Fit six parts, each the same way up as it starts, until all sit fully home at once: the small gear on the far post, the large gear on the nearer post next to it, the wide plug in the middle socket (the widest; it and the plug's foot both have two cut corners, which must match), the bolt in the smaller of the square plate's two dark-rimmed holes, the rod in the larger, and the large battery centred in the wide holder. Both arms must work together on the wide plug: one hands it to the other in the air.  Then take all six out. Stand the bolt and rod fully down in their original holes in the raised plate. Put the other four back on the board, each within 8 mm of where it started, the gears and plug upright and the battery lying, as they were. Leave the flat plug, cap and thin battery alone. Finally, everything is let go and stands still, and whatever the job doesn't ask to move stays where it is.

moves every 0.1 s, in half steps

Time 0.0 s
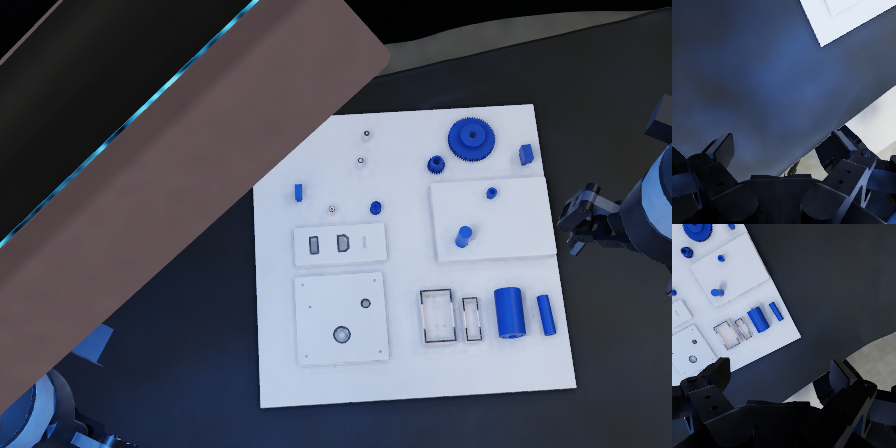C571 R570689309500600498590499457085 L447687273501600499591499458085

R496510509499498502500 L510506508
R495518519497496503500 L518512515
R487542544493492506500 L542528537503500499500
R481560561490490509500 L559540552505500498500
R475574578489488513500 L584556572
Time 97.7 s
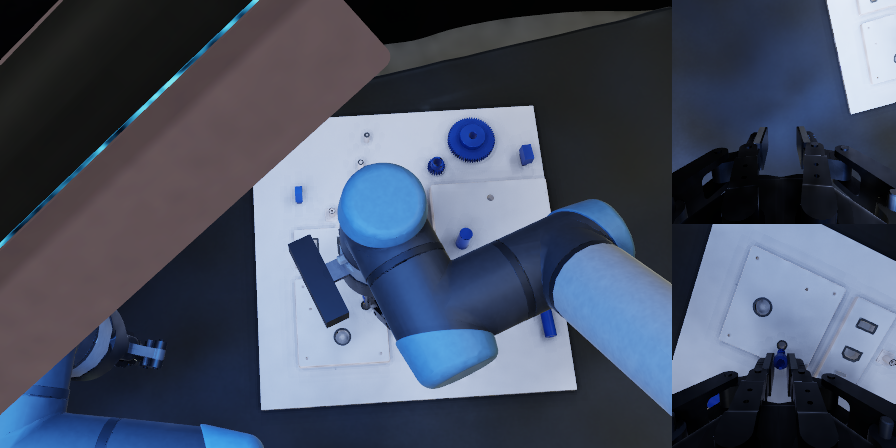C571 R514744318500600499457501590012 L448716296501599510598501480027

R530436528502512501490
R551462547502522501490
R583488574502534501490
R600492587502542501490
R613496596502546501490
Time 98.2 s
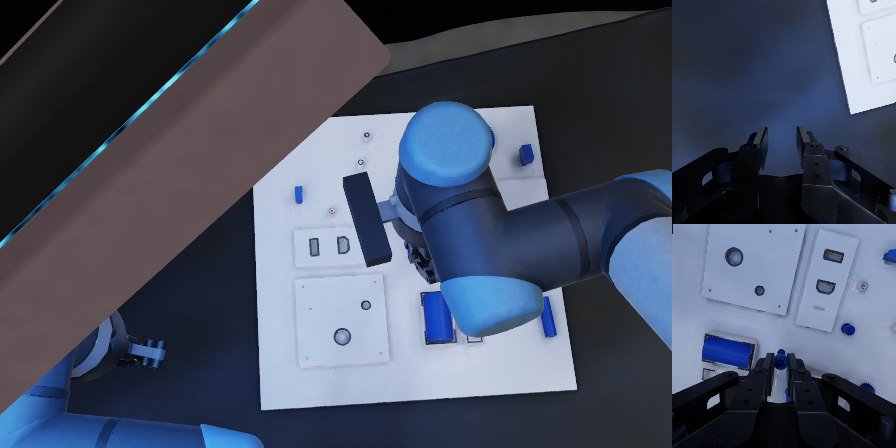C571 R527738329500600500475500597012 L448716296501599510598501480027

R613498596502546501490
R609498595502544501490
R606500592500544500490
R582512572500534500490
R561526553500526500490
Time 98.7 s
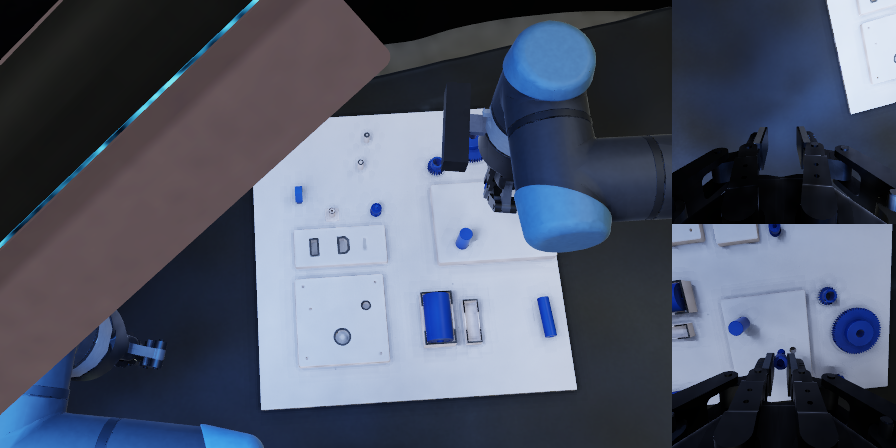C571 R552740350500600500510500599012 L448716296501599510598501480027

R528536528502512501490
R513538516
R500536504
R501534503
R502520501
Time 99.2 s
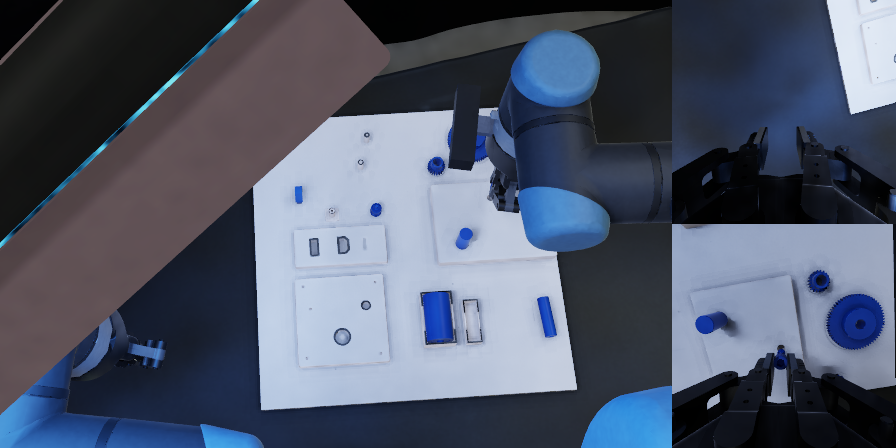C571 R555748352500600501514500599012 L448716296501599510598501480027

R502508501
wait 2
R500504500
R500508500
R500508500
R500504500
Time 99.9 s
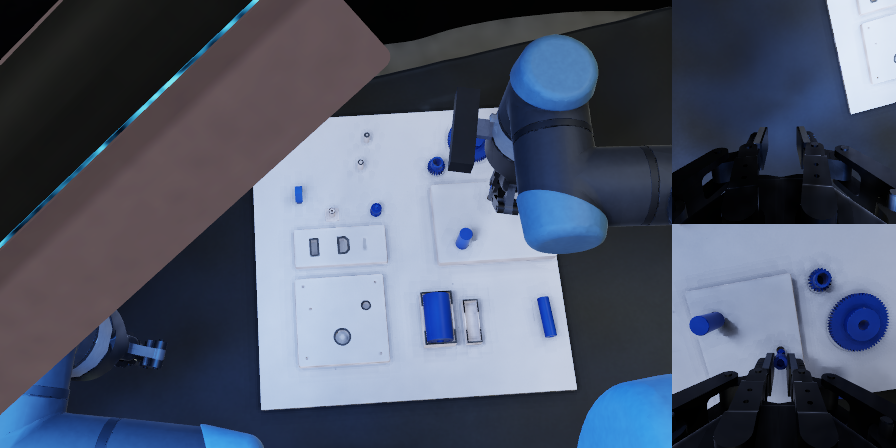C571 R555749352500600501514499599012 L448716296501599510598501480027

R500504500
R500504500
R498504499
R499502497
R501504498
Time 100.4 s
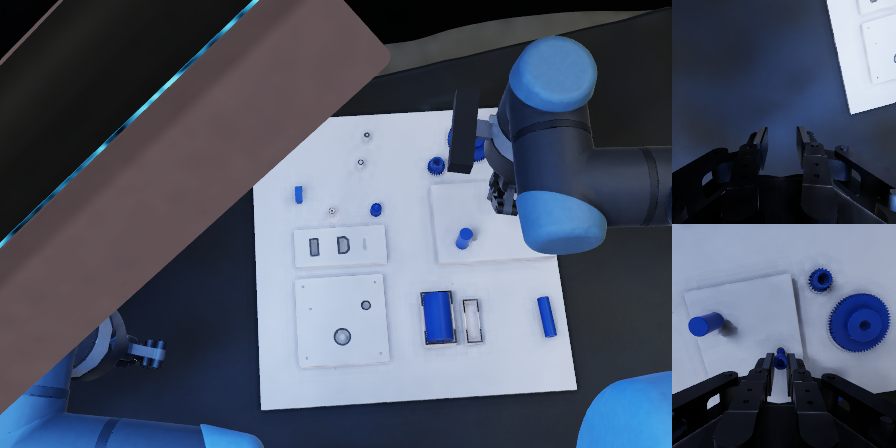C571 R555750352500600501514500599012 L448716296501599510598501480027

R500504500
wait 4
R500500500
R500502500
hold
R500504500
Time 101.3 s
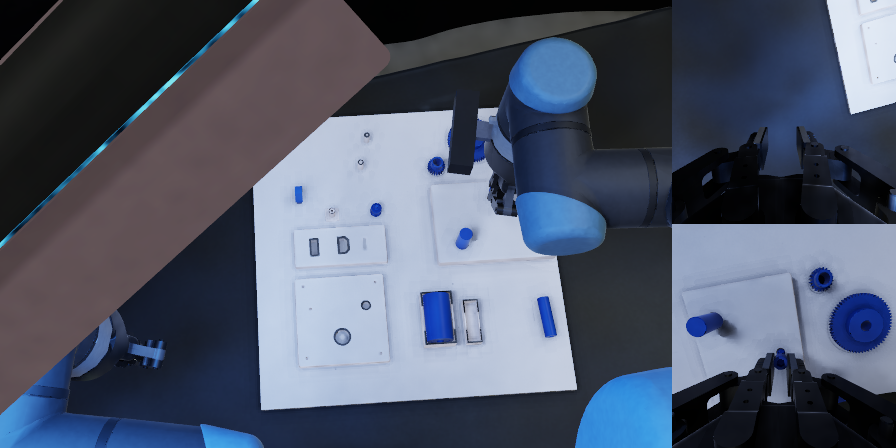C571 R555751352500600501514499599012 L448716296501599510598501480027

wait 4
R501502498498484499490
R501502498498468499490
R500502500500472500490
R500502500500488500490
hold
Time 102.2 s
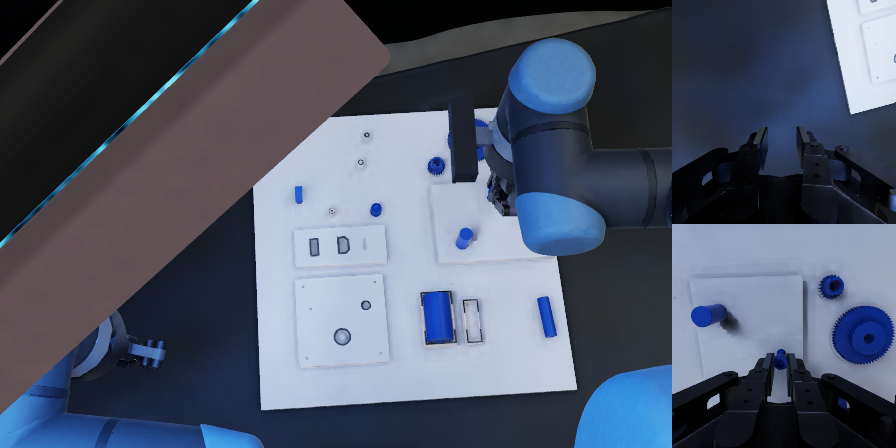C571 R555751352500600501500499600012 L448716296501599510598501480027

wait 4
R500502500
R500506500
R500512500
R500514500
R500514500
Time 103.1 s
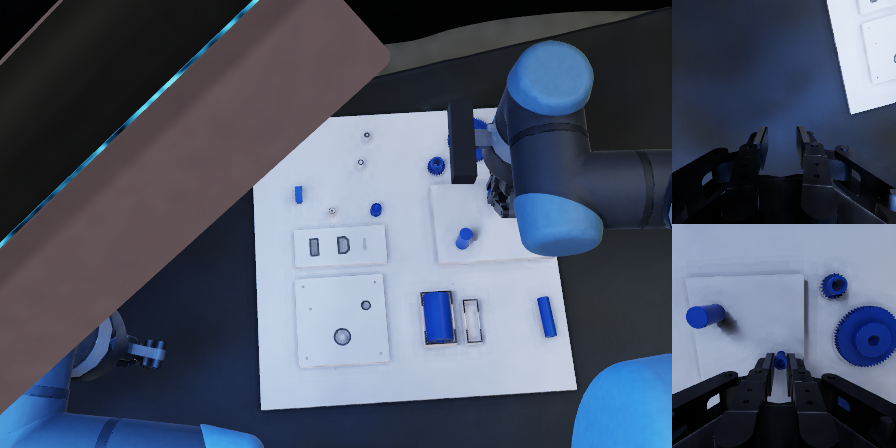C571 R555753352500600500500500600012 L448716296501599510598501480027

R500508500
hold
hold
hold
R500500500500500500515
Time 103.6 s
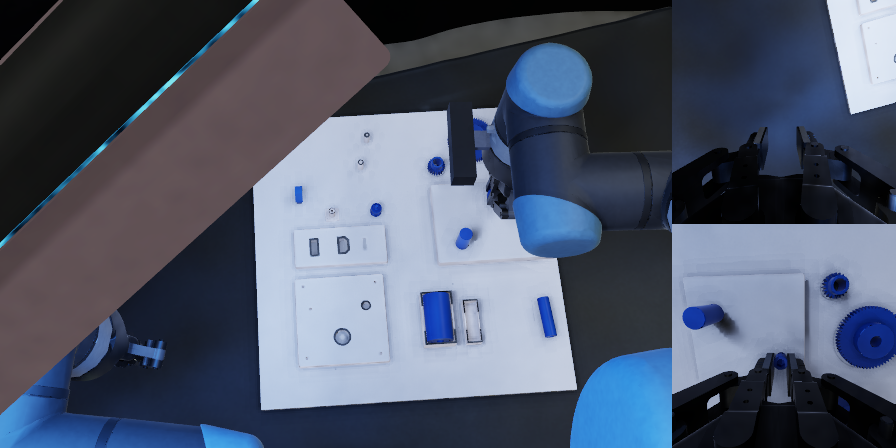C571 R555754352500600500500500600012 L448716296501599510598501480027

R500500500500500500515
R500486500500500500515
R500472500500500500506
R499446497500500500540
R498430495502500501540
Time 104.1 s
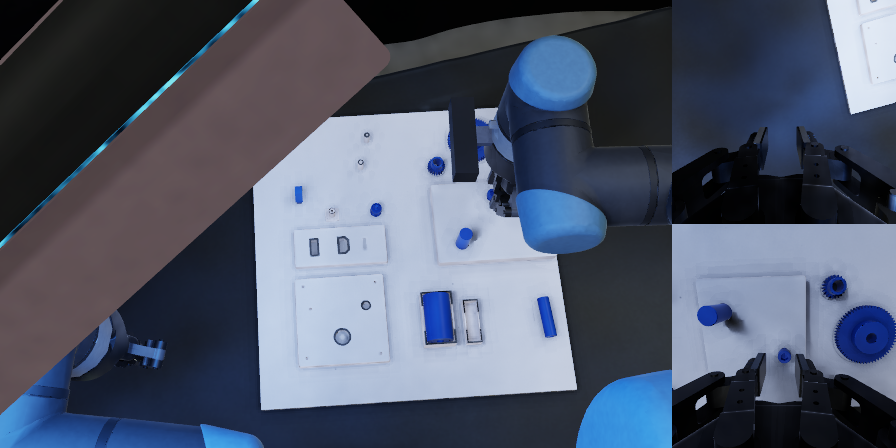C571 R555748351500600499500501600032 L448716296501599510598501480027

R484440475503500499540
R473462453503498499532
R456486419502496501519
R447492398502496501506
R438498382
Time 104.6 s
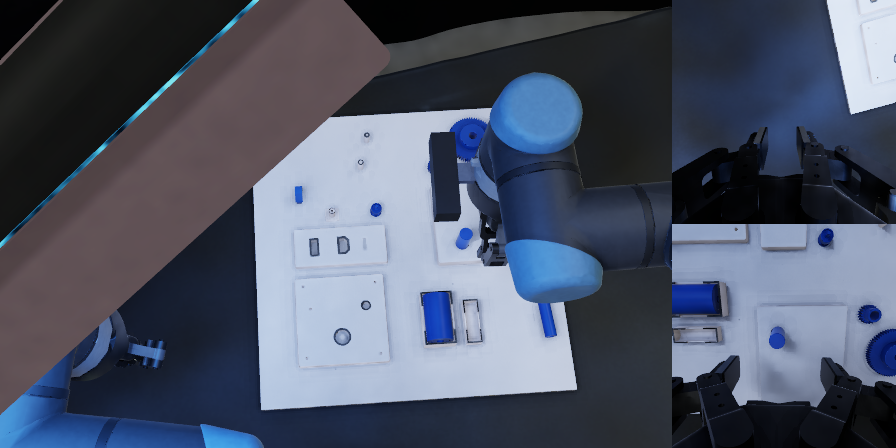C571 R546743336500600500498500600070 L448716296501599510598501480027

R438498382500496500500
R444502393
R449504404500496500500
R465518433
R476528457
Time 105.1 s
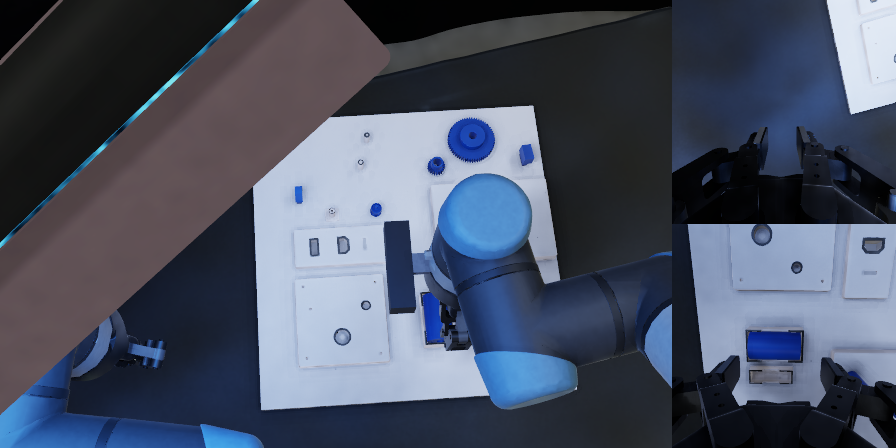C571 R535745314500600500496500600070 L448716296501599510598501480027

R490532486
R494530493
R500518500
R500508500
hold
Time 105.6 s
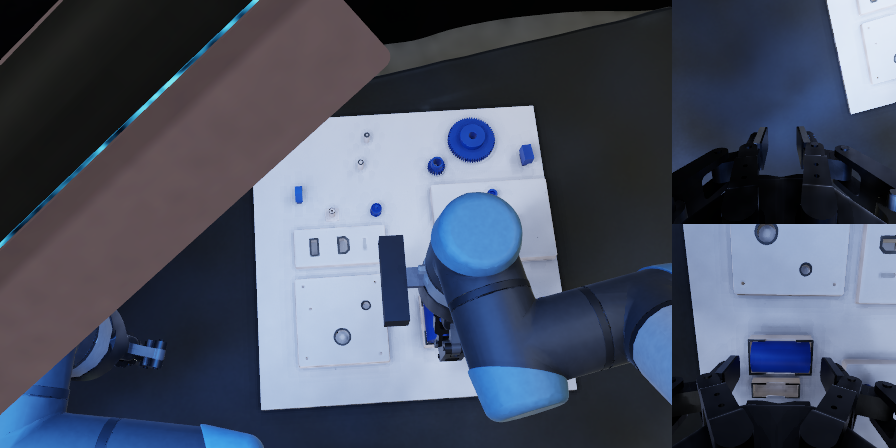C571 R535750313500600500496500600070 L448716296501599510598501480027

hold
R500506500
R500514500
R500522500
R500522500
R500518500
R500512500
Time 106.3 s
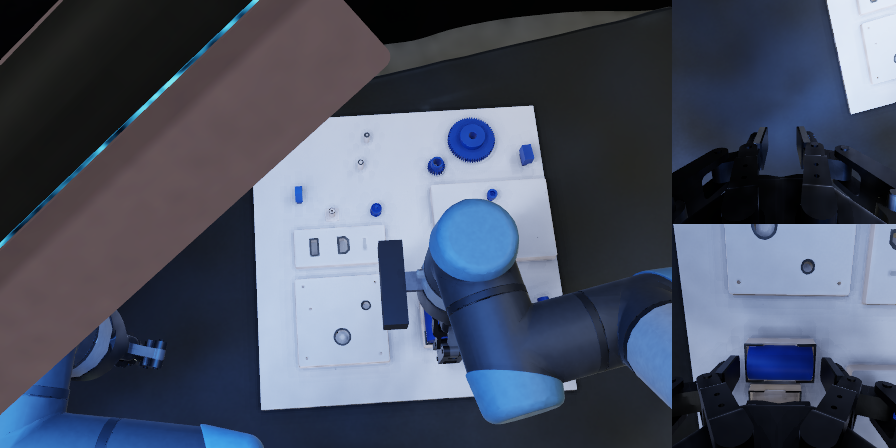C571 R535754313500600500496500600070 L448716296501599510598501480027

R500506500
hold
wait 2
R500498500
R500496500
R500494500500498500460
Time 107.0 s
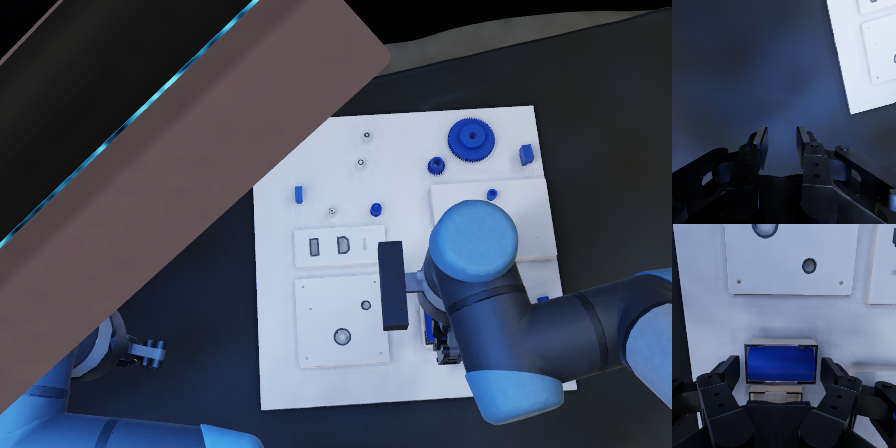C571 R535754313500600500496500600069 L448716296501599510598501480027

R499492502502498501460
R499490504502498501460
R499490504502500501460
R499484504500500500460
R499476504500500500460
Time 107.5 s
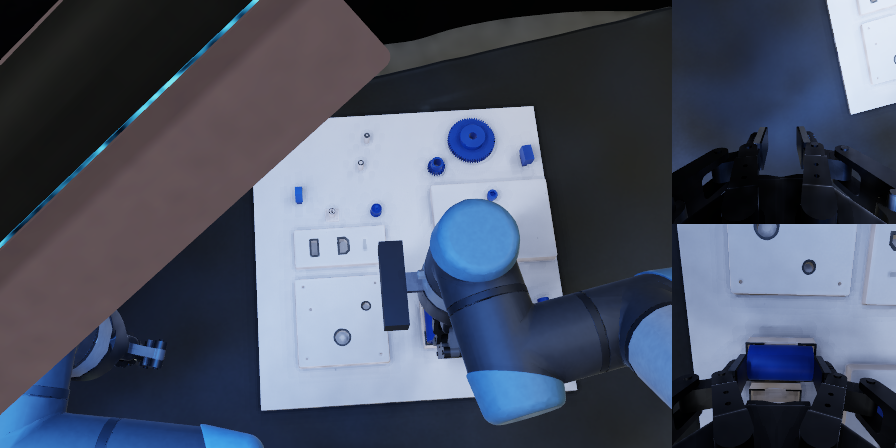C571 R535753313500600500495500600054 L448716296501599510598501480027

R499468504
R499466504
R509454505
R519444505
R557458507
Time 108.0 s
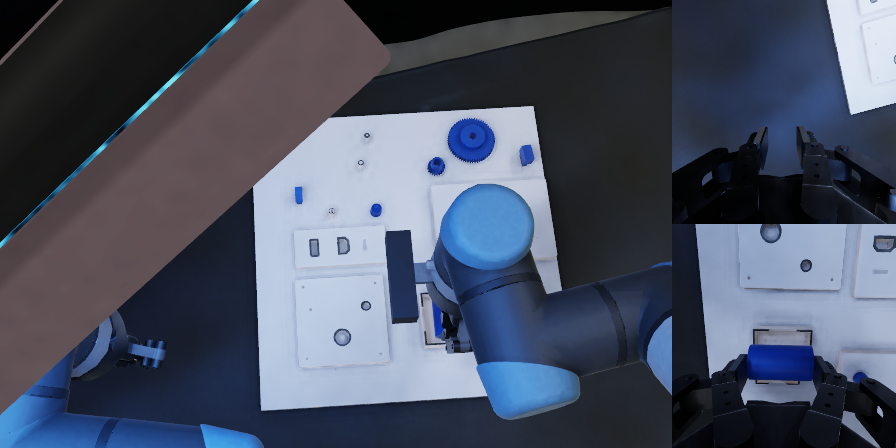C571 R537744313500600499495501600054 L448716296501599510598501480027

R585480507
R602504507
R596512507
R564528505
R537536503
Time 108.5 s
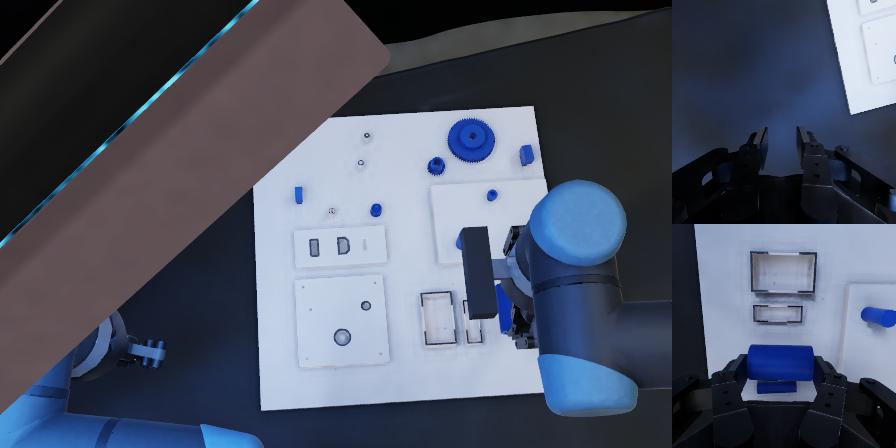C571 R556746314500600500495500600054 L448716296501599510598501480027

R510538502
R506534500
R500524500
R500518500
R500508500
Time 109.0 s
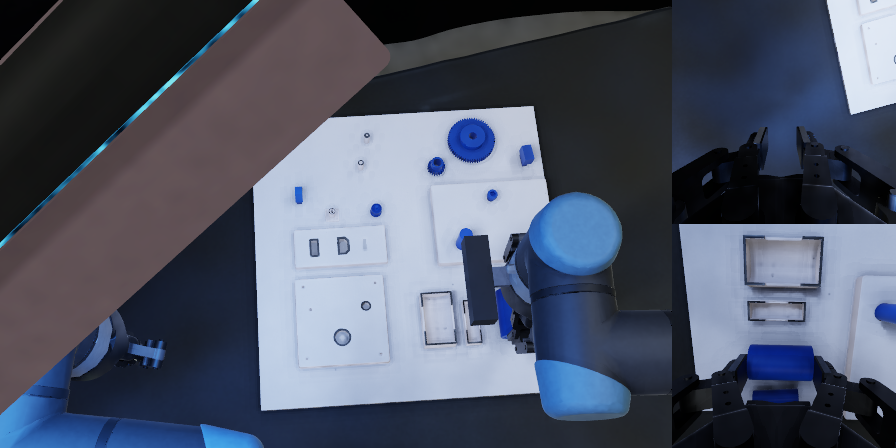C571 R557753314500600500495500600054 L448716296501599510598501480027

hold
hold
hold
hold
R499498502500500500516
R499498502500500500516
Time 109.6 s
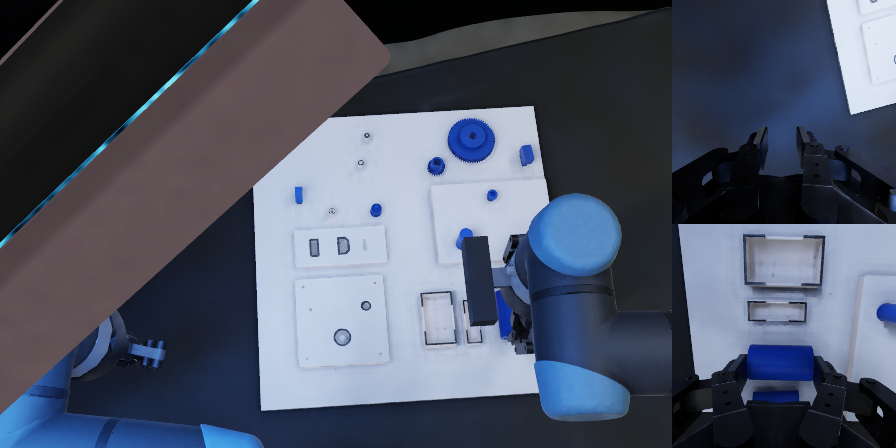C571 R557753314500600500495500600054 L448716296501599510598501480027

R499486502500502500516
R500474500502500501511
R499444502
R499422502
R500406504
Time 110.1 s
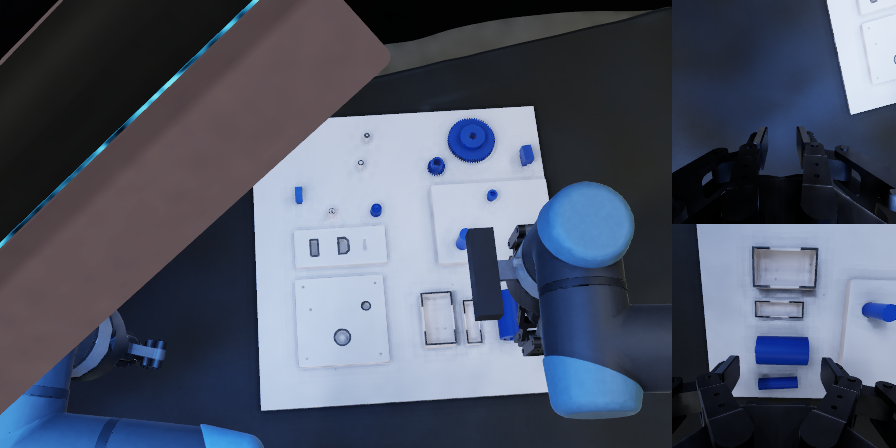C571 R557745313500600500495500600070 L448716296501599510598501480027

R501406503
R500428504
R499448504
R499476504
R499486504
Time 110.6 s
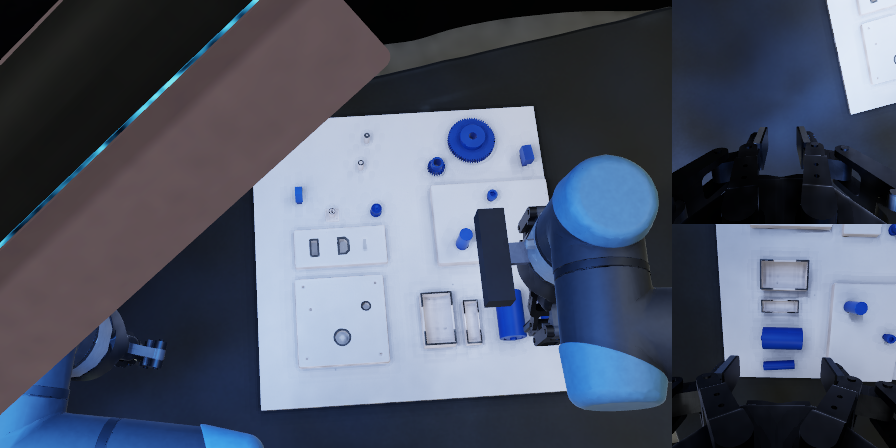C571 R557731313500600500495500600070 L448716296501599510598501480027

R499496502
R499496502
hold
hold
hold
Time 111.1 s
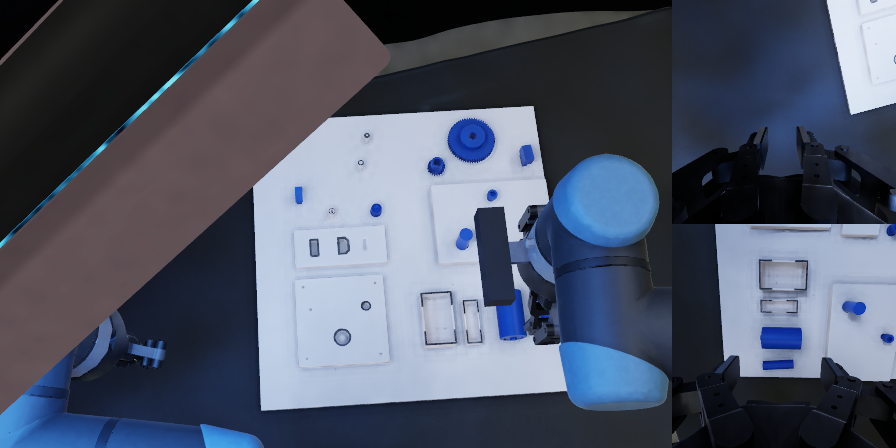C571 R557730314500600500495499600070 L448716296501599510598501480027

hold
hold
hold
hold
hold
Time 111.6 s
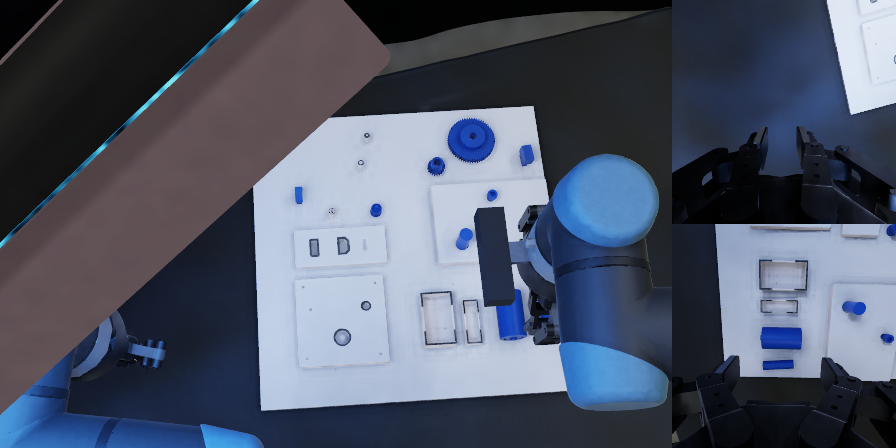C571 R557730314500600501495499600070 L448716296501599510598501480027

hold
hold
hold
hold
hold
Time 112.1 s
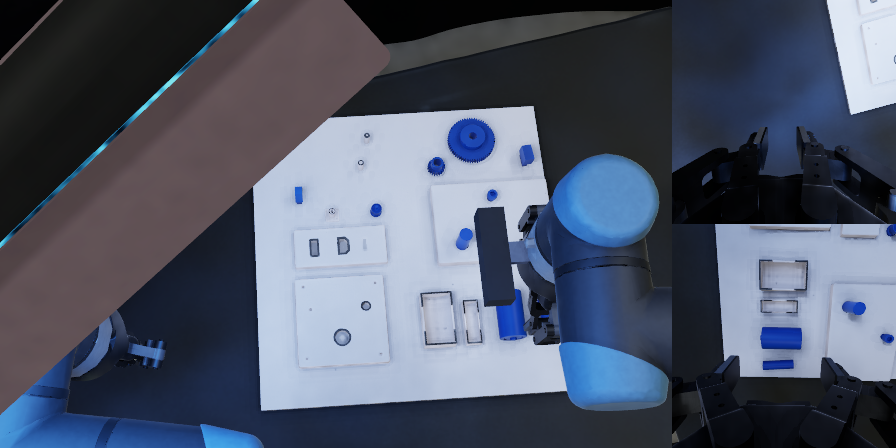C571 R557730314500600501495499600070 L448716296501599510598501480027

done
